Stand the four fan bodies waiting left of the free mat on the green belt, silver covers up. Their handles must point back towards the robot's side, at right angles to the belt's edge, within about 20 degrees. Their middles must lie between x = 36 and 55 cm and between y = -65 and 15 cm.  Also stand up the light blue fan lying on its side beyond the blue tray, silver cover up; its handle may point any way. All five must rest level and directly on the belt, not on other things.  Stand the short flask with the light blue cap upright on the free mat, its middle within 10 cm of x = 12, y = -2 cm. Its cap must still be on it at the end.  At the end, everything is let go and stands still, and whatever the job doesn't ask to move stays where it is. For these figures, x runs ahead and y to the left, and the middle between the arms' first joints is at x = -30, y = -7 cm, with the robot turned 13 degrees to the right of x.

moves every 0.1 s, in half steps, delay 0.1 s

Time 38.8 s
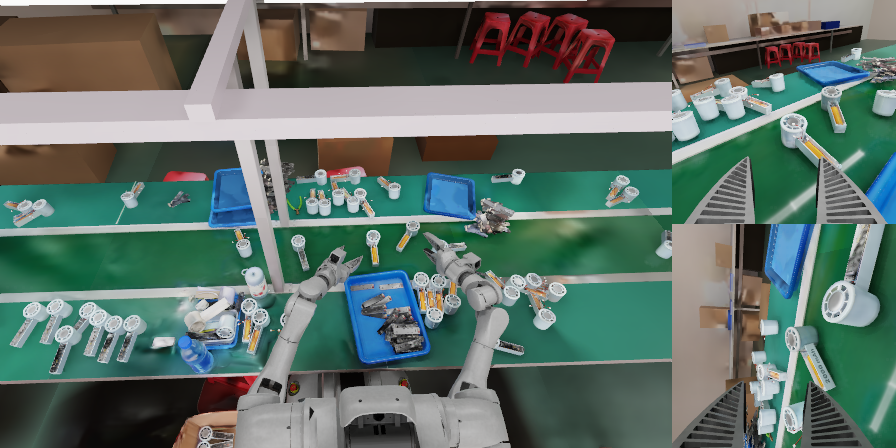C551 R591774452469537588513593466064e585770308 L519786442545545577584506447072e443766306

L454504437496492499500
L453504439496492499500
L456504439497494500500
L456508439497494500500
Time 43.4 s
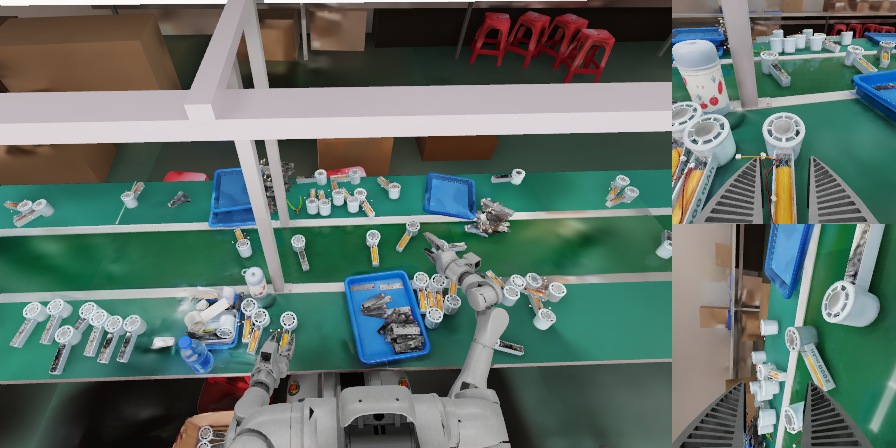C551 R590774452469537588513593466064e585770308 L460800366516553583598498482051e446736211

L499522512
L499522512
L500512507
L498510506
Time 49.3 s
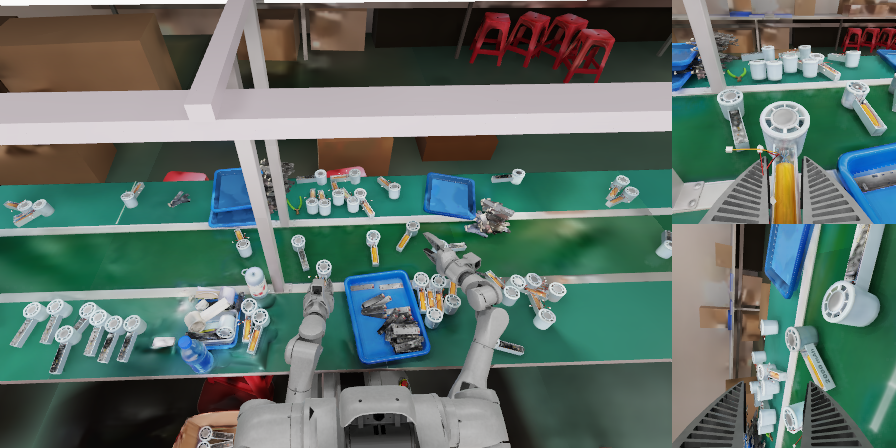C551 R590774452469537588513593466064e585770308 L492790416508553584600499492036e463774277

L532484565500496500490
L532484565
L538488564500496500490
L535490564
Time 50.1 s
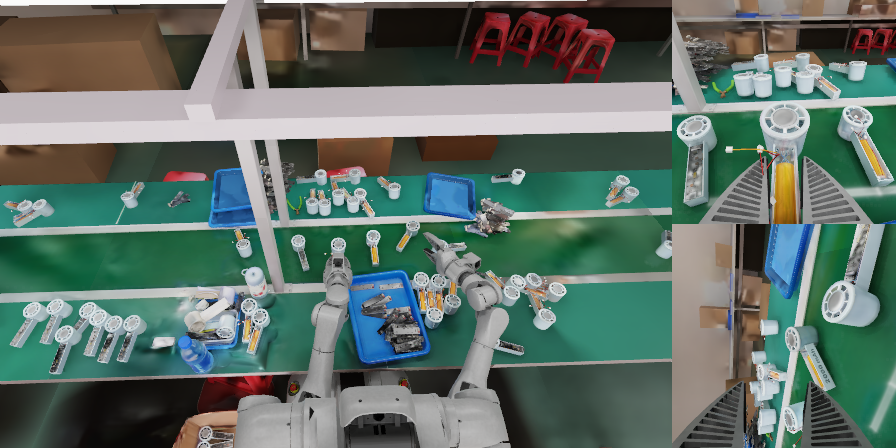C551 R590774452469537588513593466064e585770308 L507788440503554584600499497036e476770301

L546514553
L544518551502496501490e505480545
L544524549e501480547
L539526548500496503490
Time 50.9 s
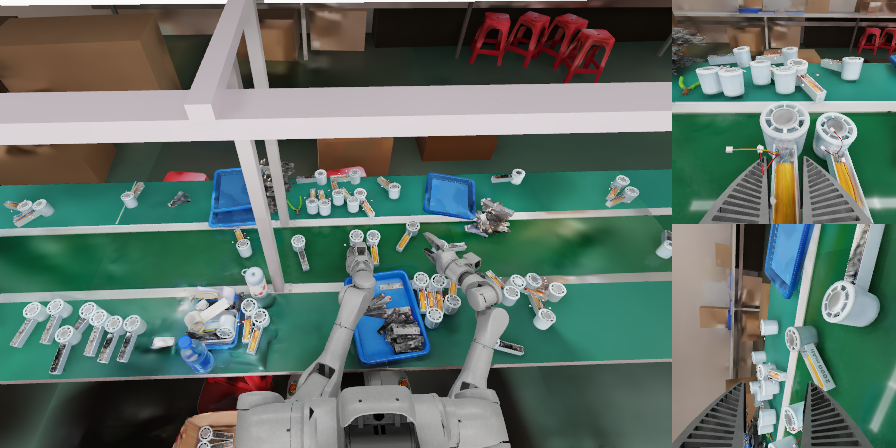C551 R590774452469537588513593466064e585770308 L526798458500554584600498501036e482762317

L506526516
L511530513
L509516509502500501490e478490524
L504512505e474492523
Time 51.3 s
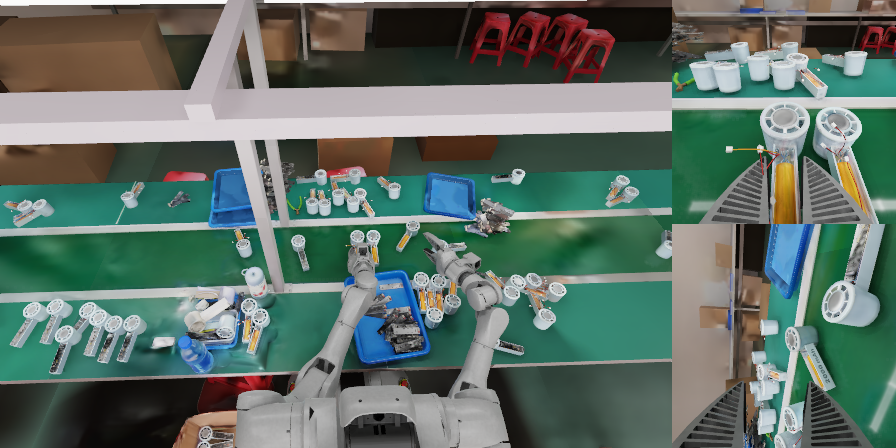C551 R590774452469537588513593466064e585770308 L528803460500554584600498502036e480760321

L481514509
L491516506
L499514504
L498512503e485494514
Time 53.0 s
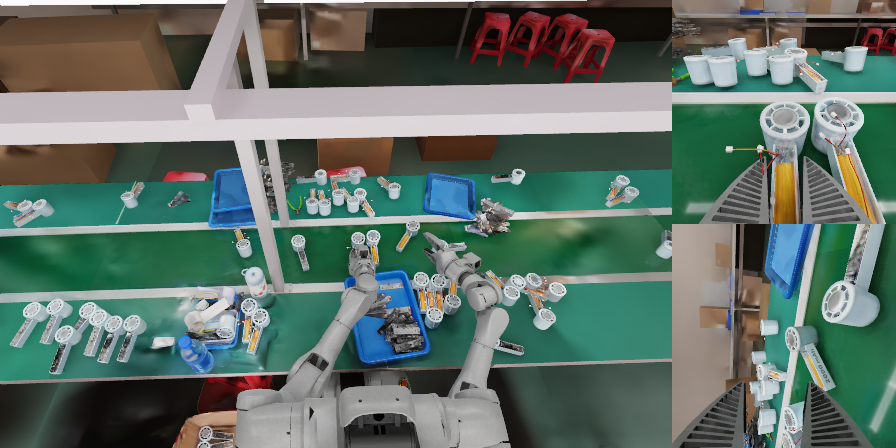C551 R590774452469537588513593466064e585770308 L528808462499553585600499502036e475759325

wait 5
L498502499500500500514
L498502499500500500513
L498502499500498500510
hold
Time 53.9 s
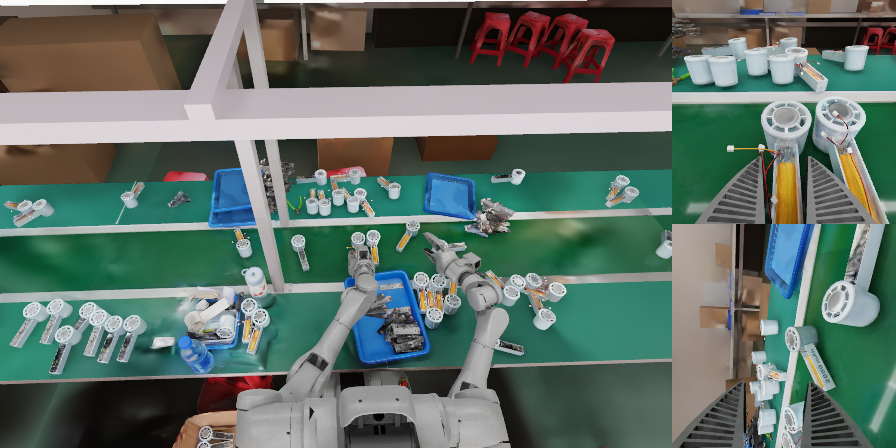C551 R590774452469537588513593466064e585770308 L527809462499553585600499502046e475759325

L502496501
L502496501
hold
L499472492
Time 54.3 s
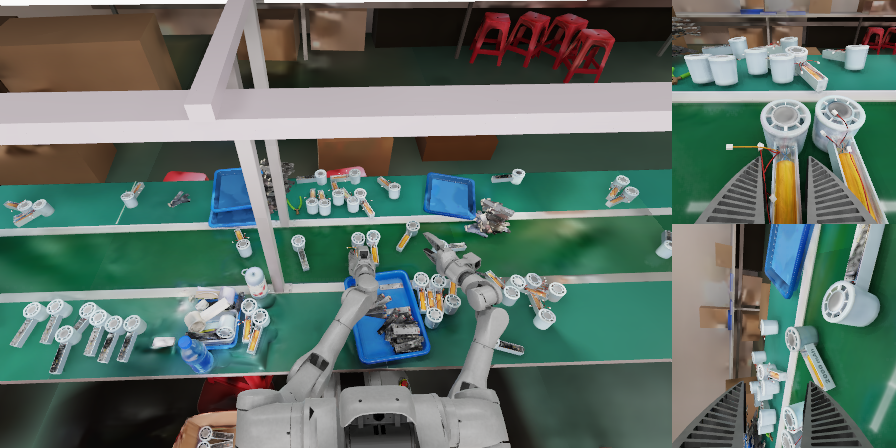C551 R590774452469537588513593466064e585770308 L528809462498553585600499503047e475759324

L498448482
L495440472
L488444465
L473460459
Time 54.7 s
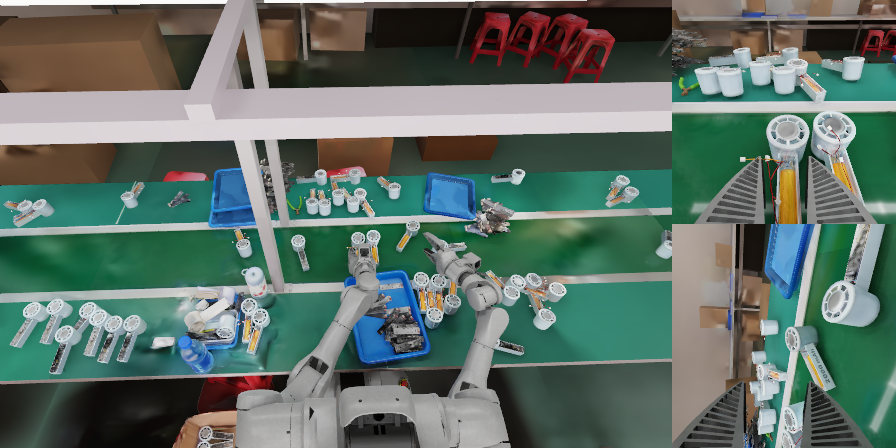C551 R590774452469537588513593466064e585770308 L527799458498552585600499503047e475761322

L460476456
L451490452500502500500
L449494451
L447498450
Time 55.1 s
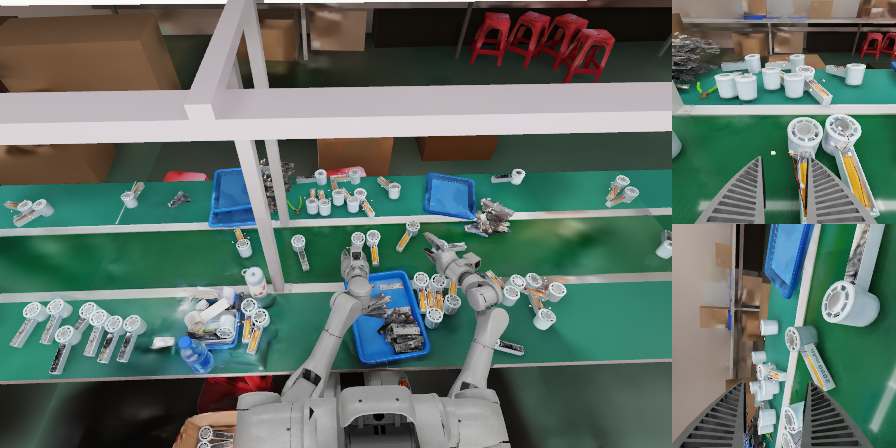C551 R590774452469537588513593466064e585770308 L518793449498552585600499502047e470765314

L449498451500502500500
L449498451
L449498451e477520439
L451498452501502498500e478518438
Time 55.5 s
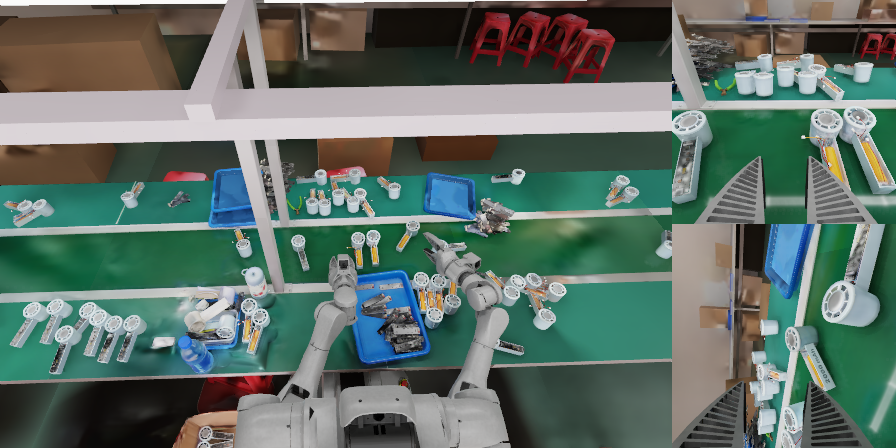C551 R590774452469537588513593466064e585770308 L507791440499552586600499502047e463770304

L452500451
L447500450
L450500449500502500500
L452500451
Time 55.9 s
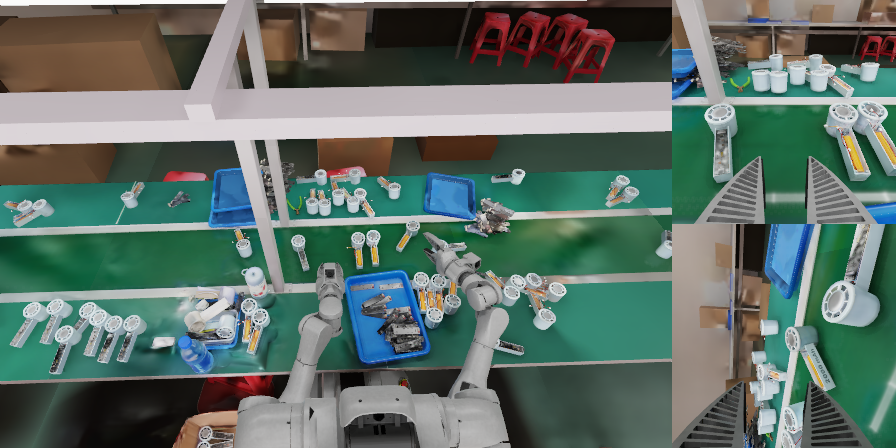C551 R590774452469537588513593466064e585770308 L497790431500551586600498501047e458773293

L452500451500502500500
L452500451
L452502451500504500500
L453502452e447488437
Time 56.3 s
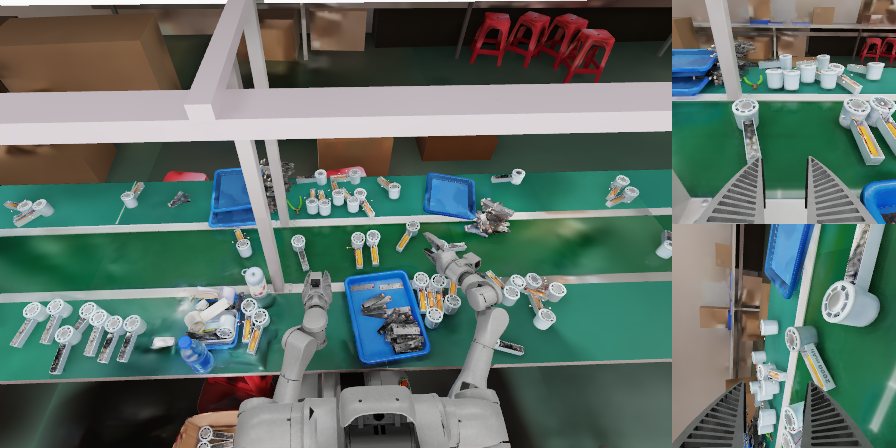C551 R590774452469537588513593466064e585770308 L486789421500550587600498501047e450773282

L453502449
L452498451502502501500
L455500450
L455502450
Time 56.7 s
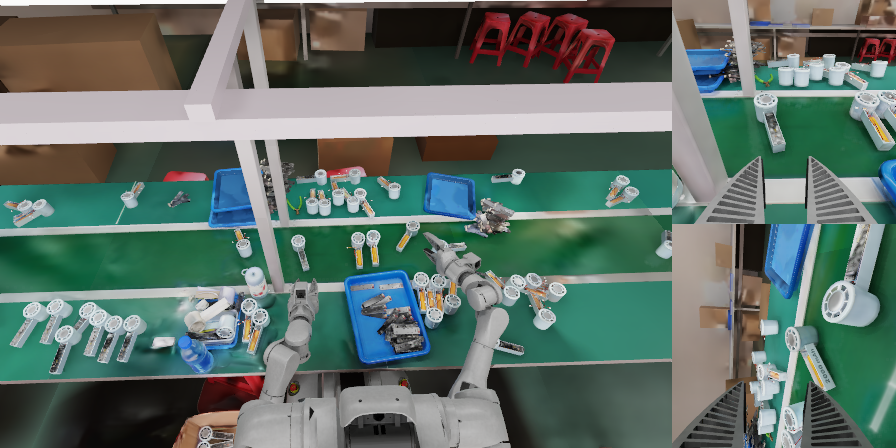C551 R590774452469537588513593466064e585770308 L475789412501549587600498500047e441769269

L456502451
L456502451501502498500
L457502450e458454421
L457506447
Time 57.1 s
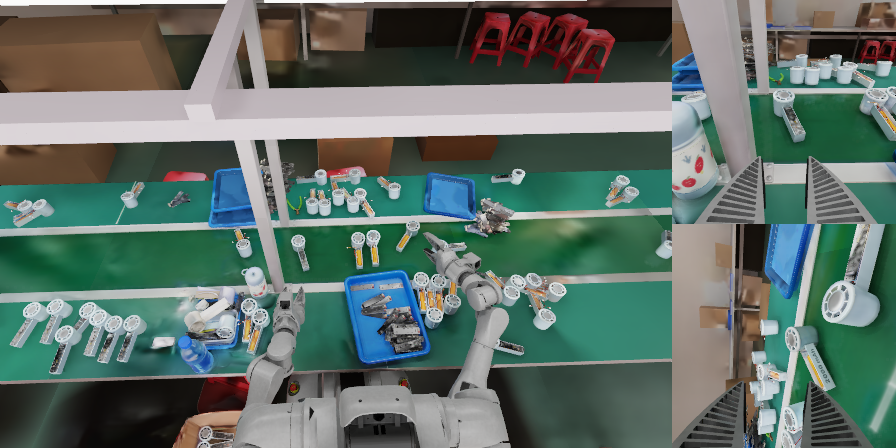C551 R590774452469537588513593466064e585770308 L464788403501548588600498500047e434763255

L456504449501504498500
L457504450
L459508448
L459506448
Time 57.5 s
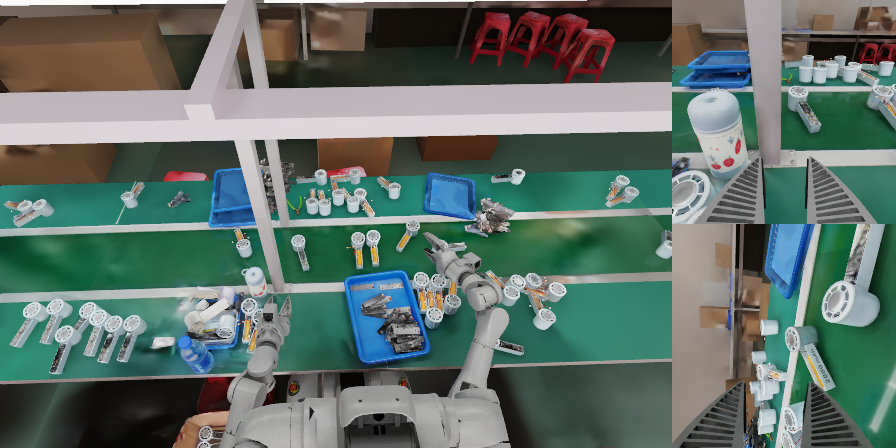C551 R590774452469537588513593466064e585770308 L453788394502547588600498499047e428752239

L459504448500502497500
L462504453
L469508458
L473508466
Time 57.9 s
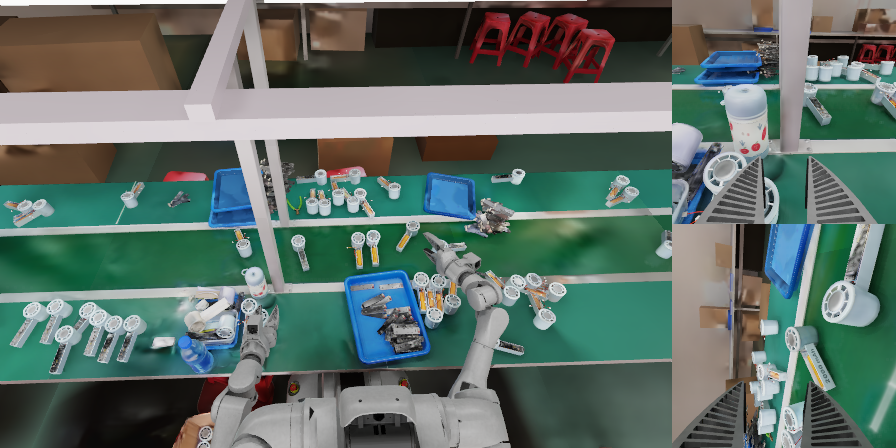C551 R590774452469537588513593466064e585770308 L444787385504547588600497498047e427742227

L485506480
L489506485501502498500
L486502485
L482504484
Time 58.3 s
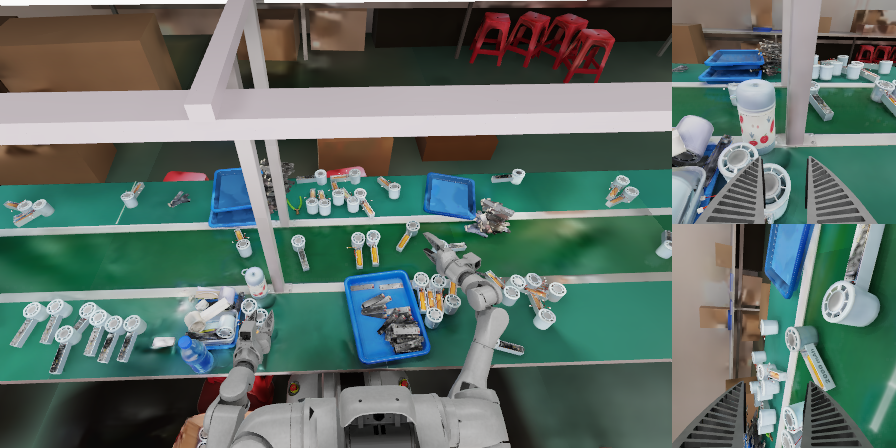C551 R590774452469537588513593466064e585770308 L440788381505546589600496497047e428736221

L487502488
L488502489
L491502491
L491502491
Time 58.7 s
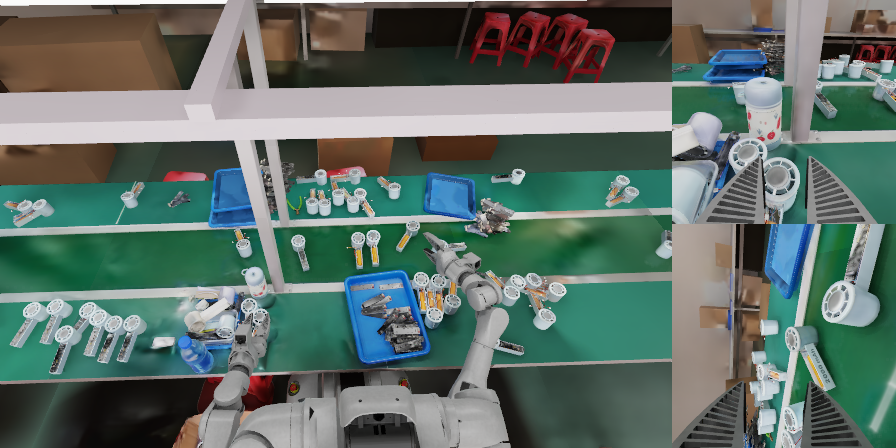C551 R590774452469537588513593466064e585770308 L438788378505546589600497496047e429733219

L491500491
L491502491
L495502494
hold
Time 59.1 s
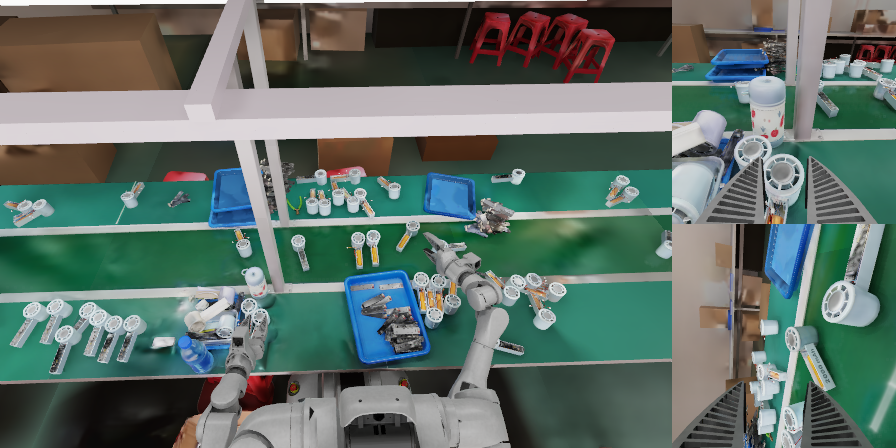C551 R590774452469537588513593466064e585770308 L436788377505546589600497496047e429732217

hold
hold
hold
L499516514500500500530
L500530524500500500530
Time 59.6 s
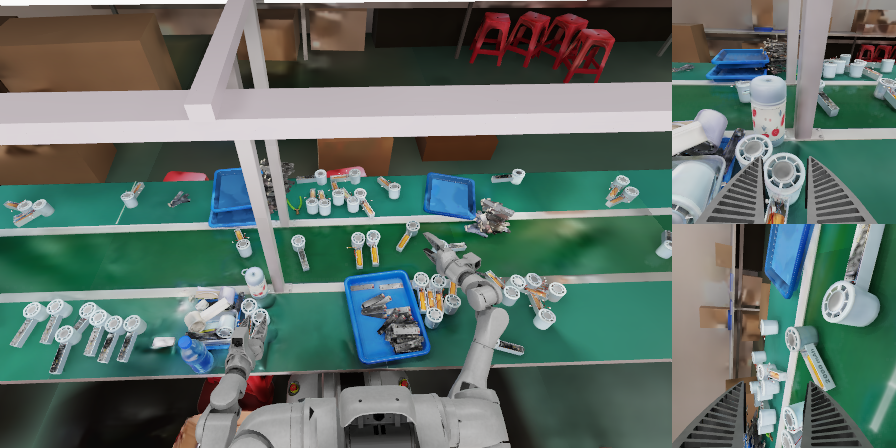C551 R590774452469537588513593466064e585770308 L436789377505547588600496497054e429732217

L499520522502500501515
L497514518
L498518516
L498518516
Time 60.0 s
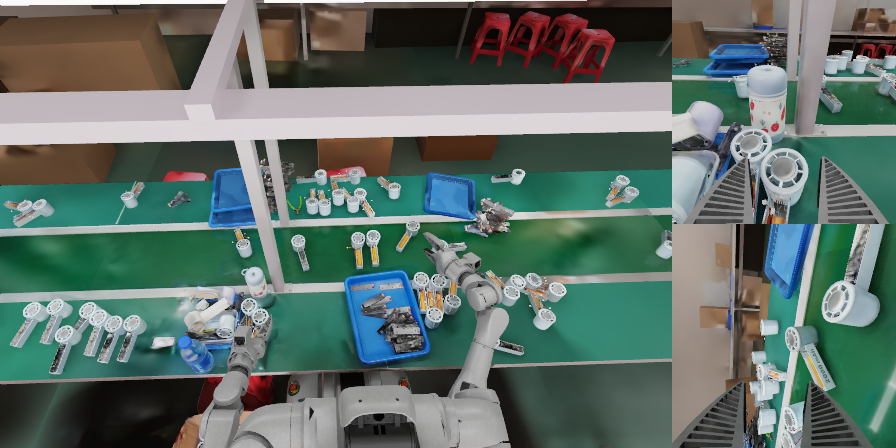C551 R590774452469537588513593466064e585770308 L436794380505547588600496497075e428735221

L499508512
L499506509
L500508507
L499508509
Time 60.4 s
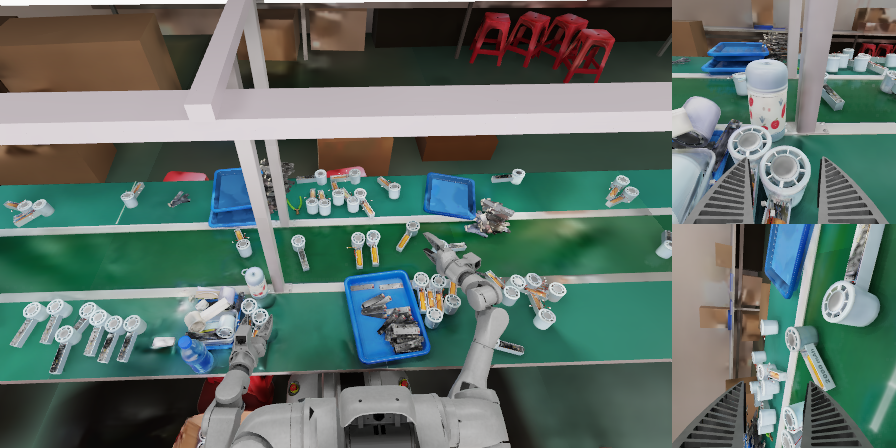C551 R590774452469537588513593466064e585770308 L436797382505547588600496497075e427737223

L500506510
L501506508
L500506507
L500506507
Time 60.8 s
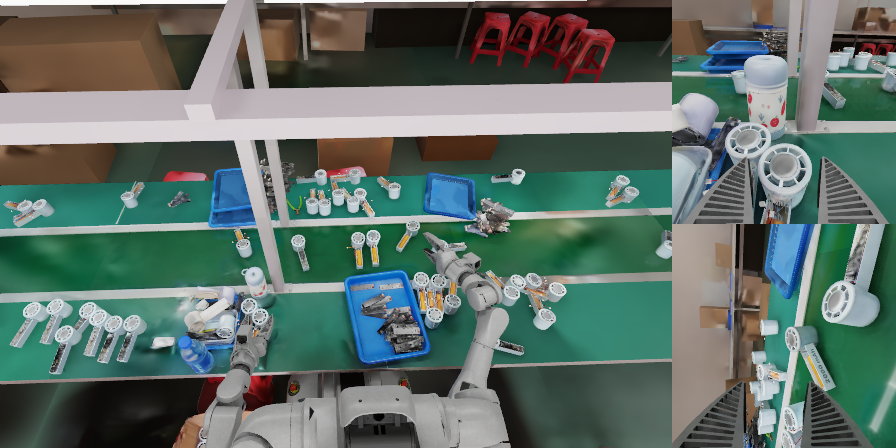C551 R590774452469537588513593466064e585770308 L436799383505547588600496497075e427739224

L500502507
L499500504
hold
hold
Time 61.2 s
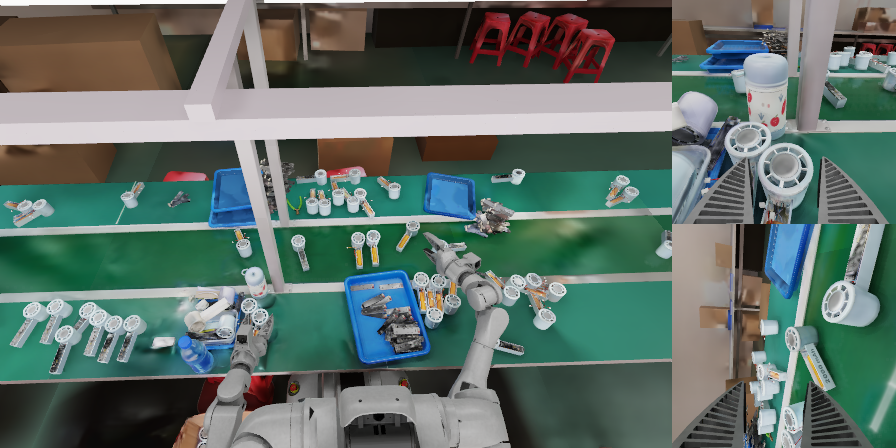C551 R590774452469537588513593466064e585770308 L436800383505546588600496497075e427739224

hold
L500498503500500500492
L500498503500500500492
L500500500500500500484
L500500500500500500484
L500500500500500500484
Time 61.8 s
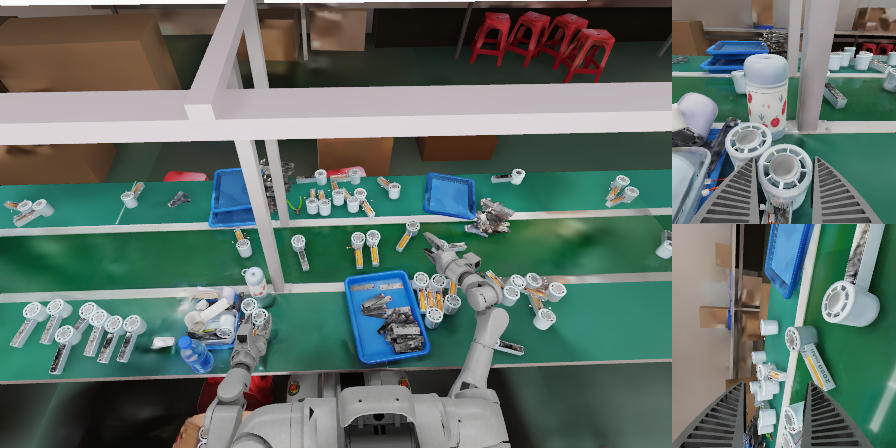C551 R590774452469537588513593466064e585770308 L436799384505546589600496497060e427739225

L500500500500500500492
L500500500500500500492
L505478496500500500492
L509456494
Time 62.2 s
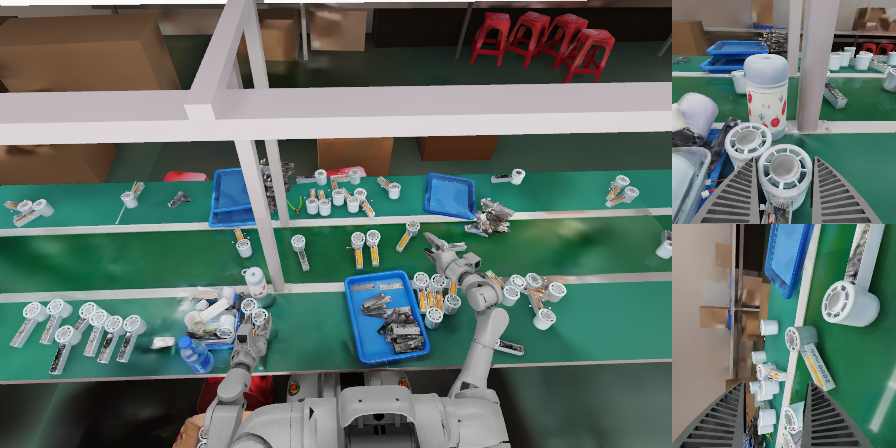C551 R590774452469537588513593466064e585770308 L436799384504546589600496497060e427739224

L512444494
L513446492
L509468494
L504490498
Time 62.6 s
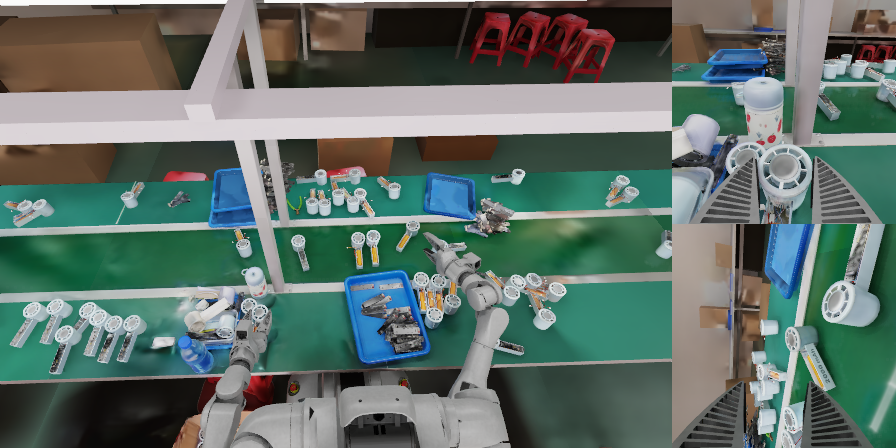C551 R590774452469537588513593466064e585770308 L438789383505546589600497497060e427738223

hold
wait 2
L523498516
L544500534500498500490
L553494546
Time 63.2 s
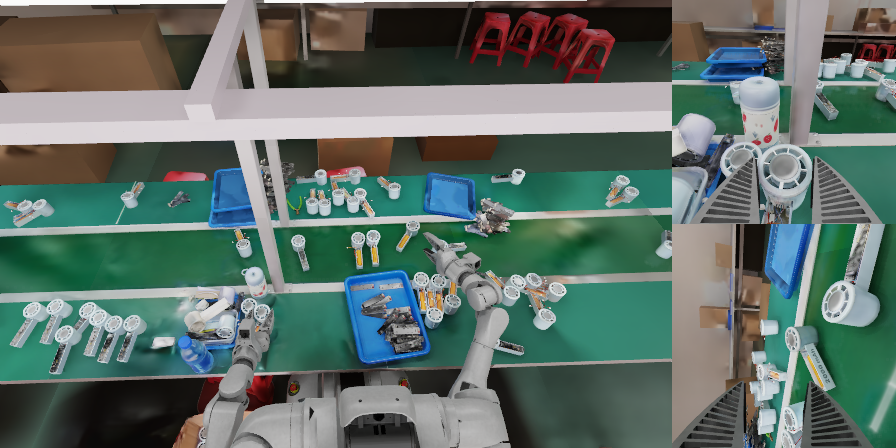C551 R590774452469537588513593466064e585770308 L441790384504547588600496498060e427740225

L550490551502498501490
L549488552502496501490
L549486552
L548486554504496501490
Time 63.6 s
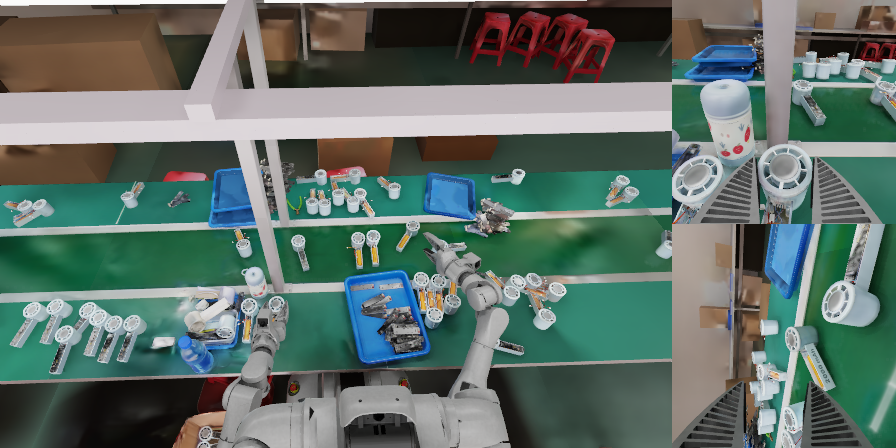C551 R590774452469537588513593466064e585770308 L452790393503548588600496499059e428751237

L546490553504496501490
L543492553502496501490
L542492555
L544490556502496501490
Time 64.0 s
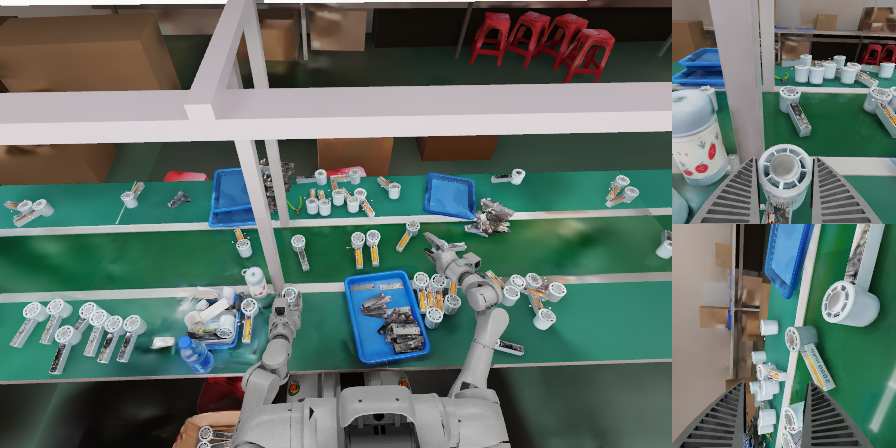C551 R590774452469537588513593466064e585770308 L463790402501547588600496501059e432761252

L542492558
L540492558
L540492558503496500490
L538492560
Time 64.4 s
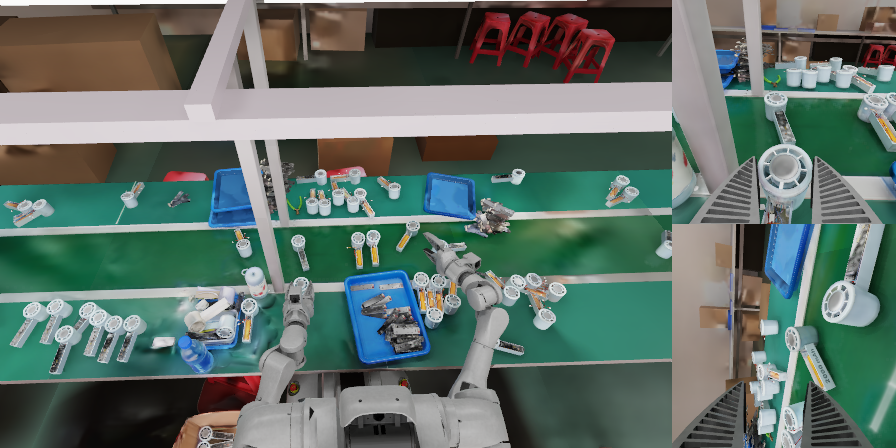C551 R590774452469537588513593466064e585770308 L473790412499547588600496503059e438768267

L537494561
L533494563502496501490
L535494564
L536494563503496500490
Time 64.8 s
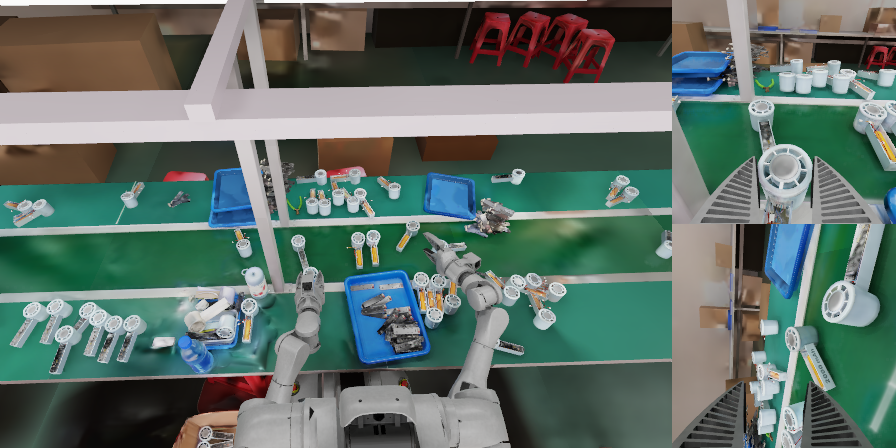C551 R590774452469537588513593466064e585770308 L481790424497547588600496505059e445772280

L536494563
L535494564500496500490
L535494564
L538494564503496500490
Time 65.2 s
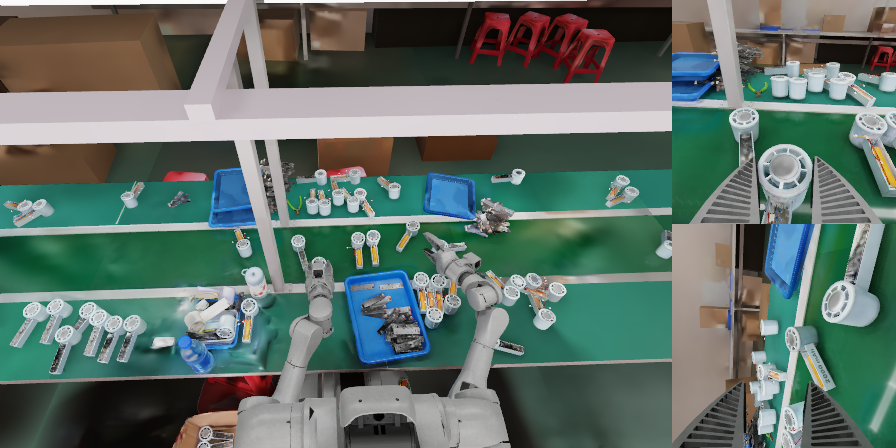C551 R590774452469537588513593466064e585770308 L488790436495547588600497507059e453772293

L536494563e546492555
L536496563501496498490e548488554
L543496563
L541494564502498501490
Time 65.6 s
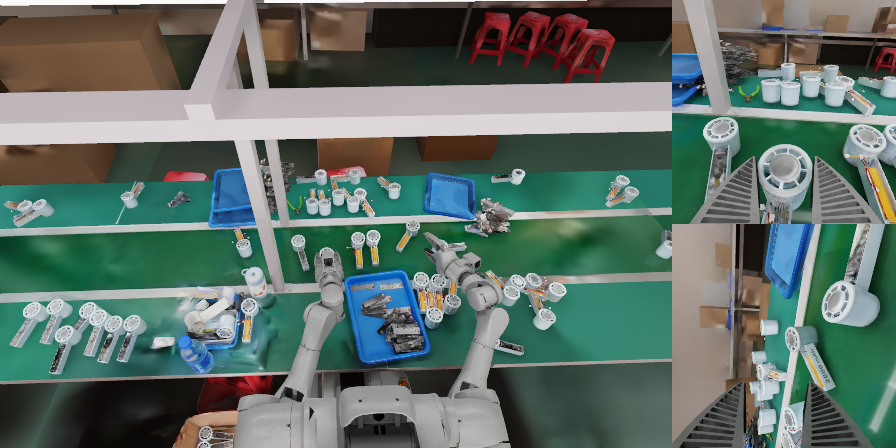C551 R590774452469537588513593466064e585770308 L495791448493547588599496510059e461770304

L538494564502496501490
L538498564
L536498560
L524496539
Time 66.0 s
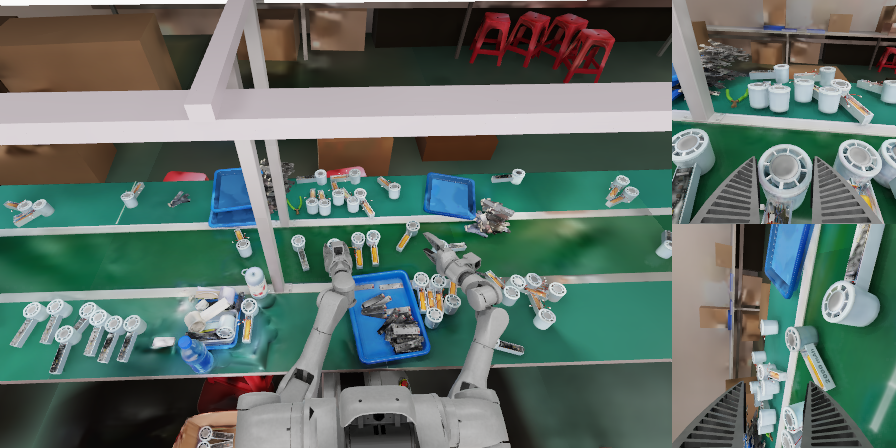C551 R590774452469537588513593466064e585770308 L503792460491547588599496512059e467765315

L517504527503498500490
L515516523
L515518520
L509508514
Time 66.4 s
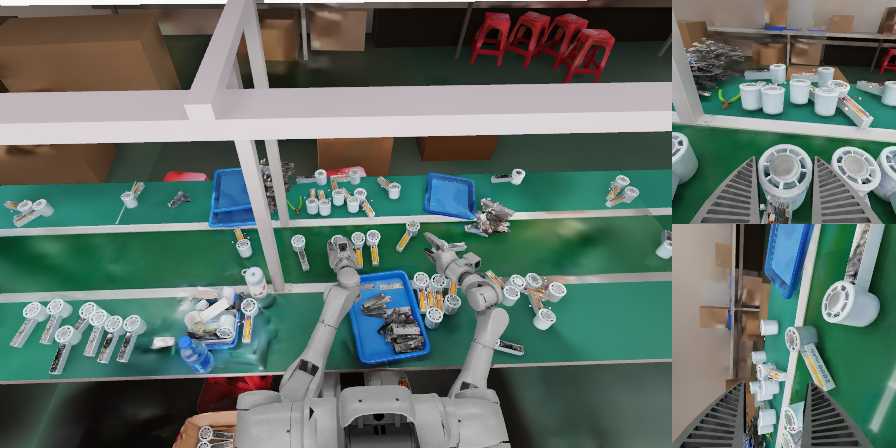C551 R590774452469537588513593466064e585770308 L506795465491547588599496513059e469763320

L506508509
L504512505
L503512502
L503510502
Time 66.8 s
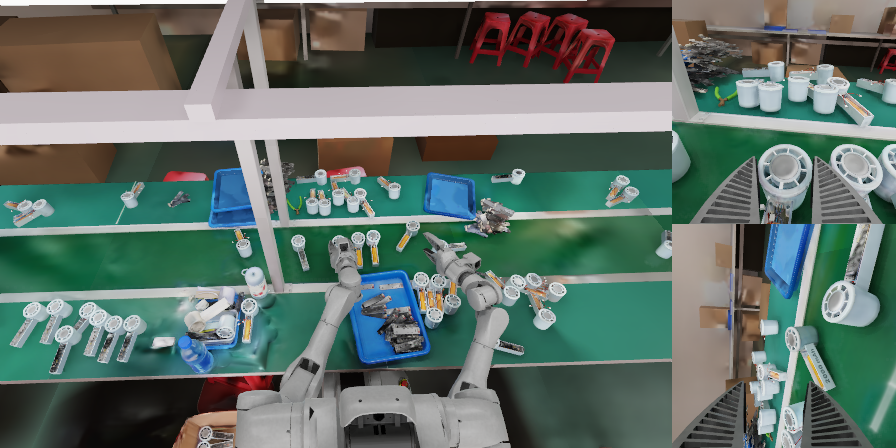C551 R590774452469537588513593466064e585770308 L507797466491546588599496513059e470762321

L500512503e490496507
L500510503e489496509
L495508504
L498508503
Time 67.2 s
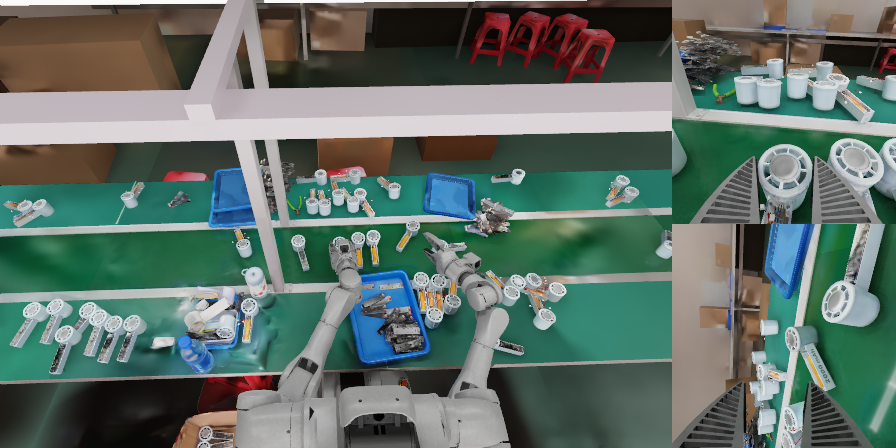C551 R590774452469537588513593466064e585770308 L507800466491546588599496512059e468762322

L499506502
hold
hold
hold
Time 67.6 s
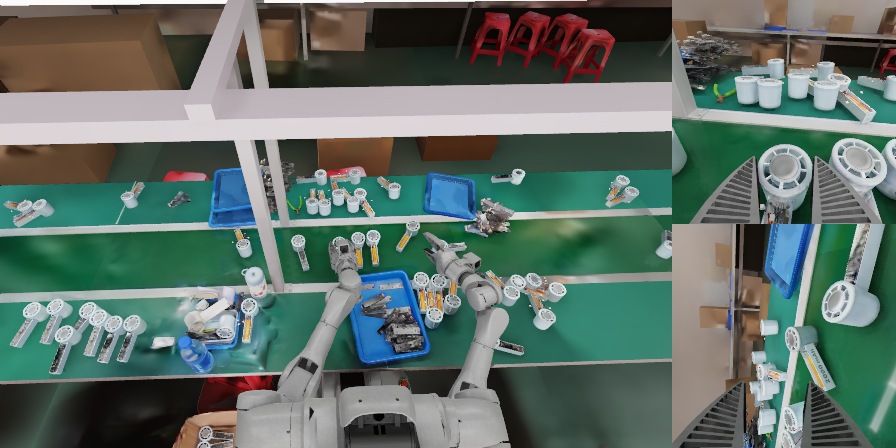C551 R590774452469537588513593466064e585770308 L507800467491546588599496513059e468762322

L502502501499500502514
L502502501499500502514
L501502498500500500511
hold
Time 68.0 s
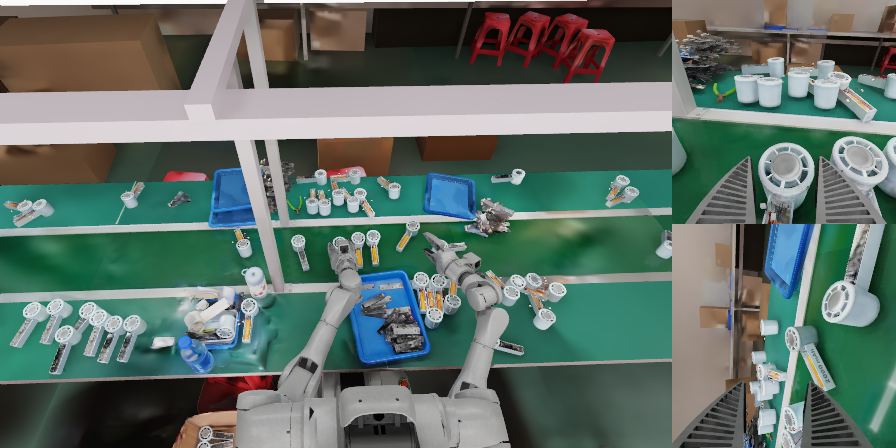C551 R590774452469537588513593466064e585770308 L507801467490546588599496513070e468761322

hold
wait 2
L502474487
L504450471
L499448457
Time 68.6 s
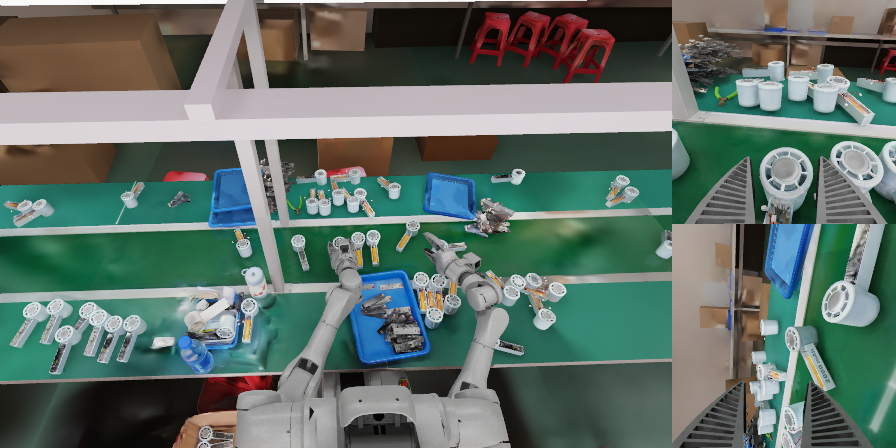C551 R590774452469537588513593466064e585770308 L507797465490546588599496513071e468762321

L495456449497502500500
L483476441494506501500
L471490437494508501500
L463500434493508503500
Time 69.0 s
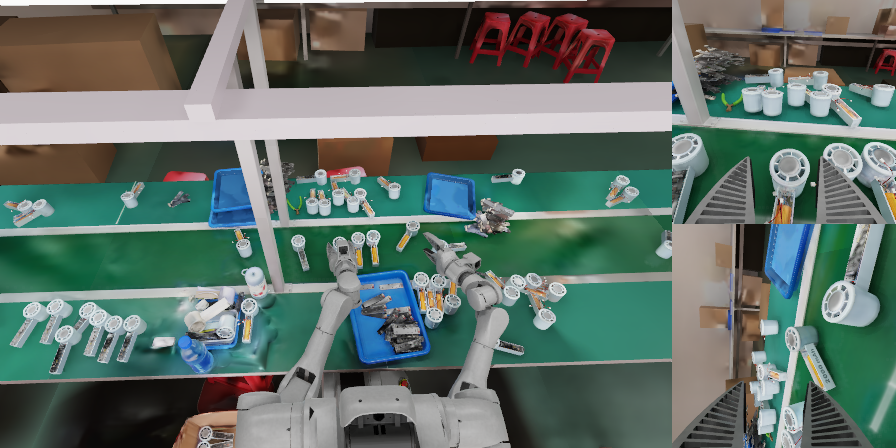C551 R590774452469537588513593466064e585770308 L506788455493547588599497510071e467766314

L465502433493510503500e480524446
L465502433493510503500e481520444
L466504431492508501500
L465502436493508500500
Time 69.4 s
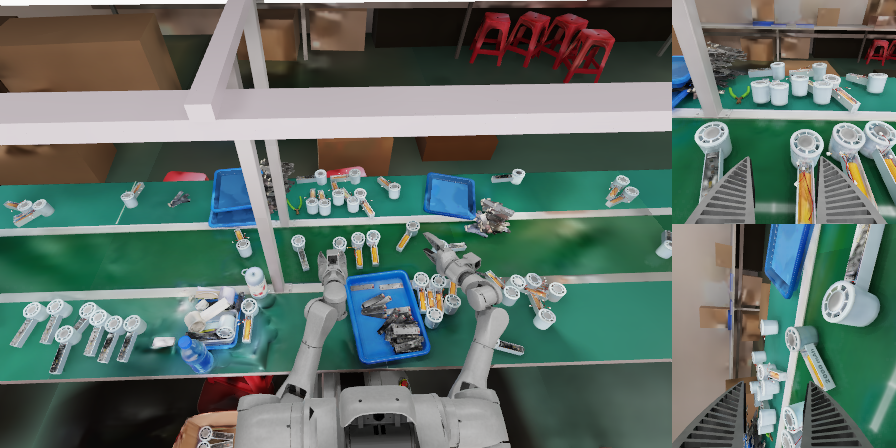C551 R590774452469537588513593466064e585770308 L498787442497550586600498504071e462770304

L464500437494510501500
L461498438495510504500
L460496439493508503500
L459492441494508501500
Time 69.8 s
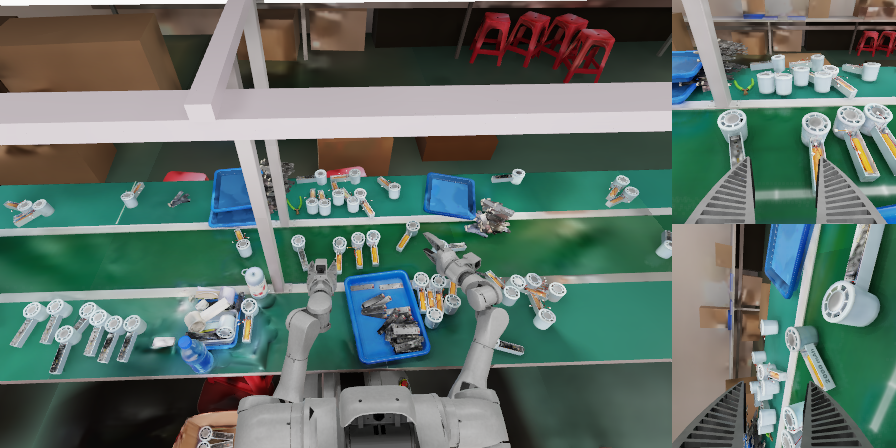C551 R590774452469537588513593466064e585770308 L490785430502554584600499498071e455772296

L459490444494508501500e429492471
L451490445495508504500
L440486447495508506500
L439486448495510506500
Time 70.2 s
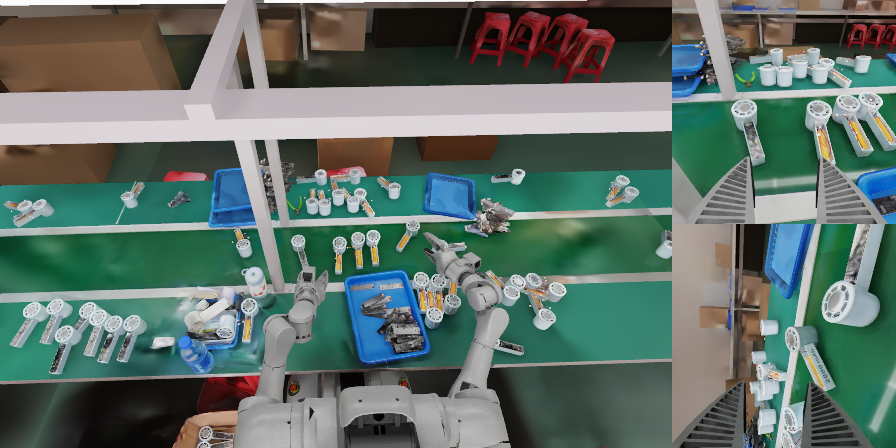C551 R590774452469537588513593466064e585770308 L483782418508557582600497492071e442769290

L442486451494510505500
L443486452494508505500e406448470
L444484455494508505500e395430464
L442484454494508505500
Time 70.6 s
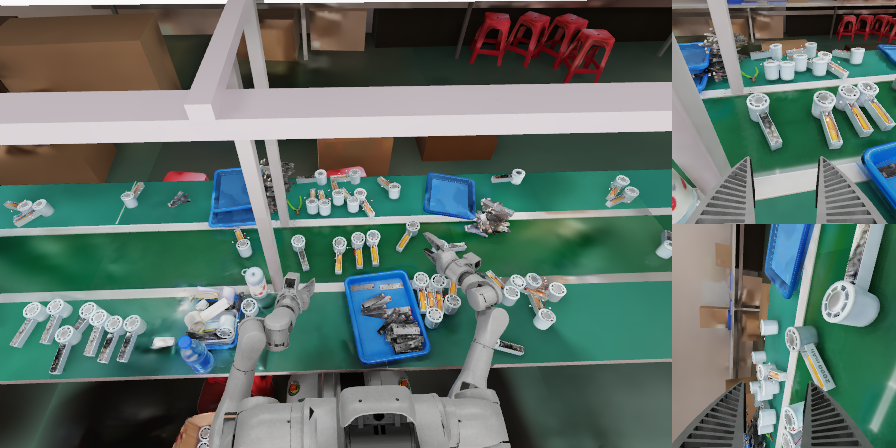C551 R590774452469537588513593466064e585770308 L472779408513560579599498485071e423761284

L439484454493508507500e431436455
L449488454492510504500
L448486455495510504500
L448490455493512503500e458440442
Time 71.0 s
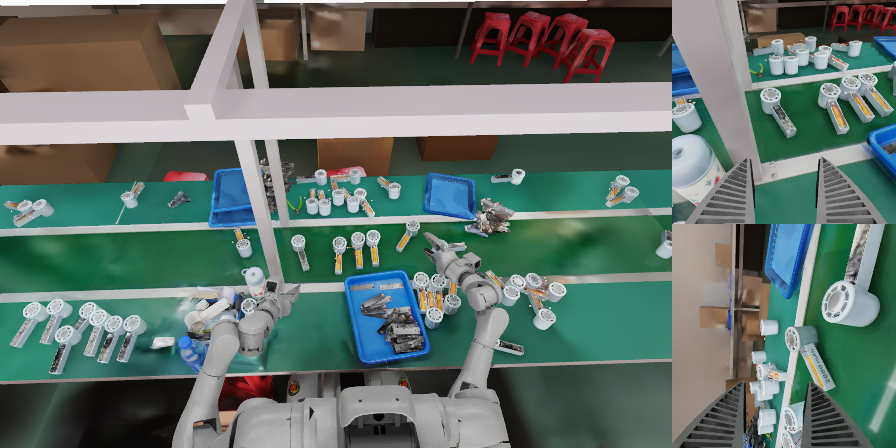C551 R590774452469537588513593466064e585770308 L460773400516563576598500480071e409748276

L448492455490512503500e454424440
L440496460489510505500
L440496464490512503500
L435500471490512503500e471420447
